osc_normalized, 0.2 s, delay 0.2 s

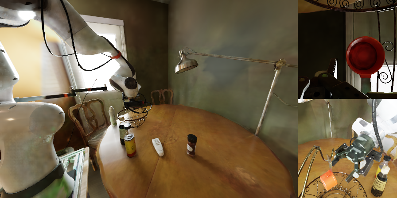R 483 322 266, 27 83 -49, -95 33 2, 88. Camera 221 -398 466, 52 81 -27, 83 -55 -6

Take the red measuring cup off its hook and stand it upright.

[0.008, 0.028, -0.015, 0.000, 0.000, 0.000, -0.99]
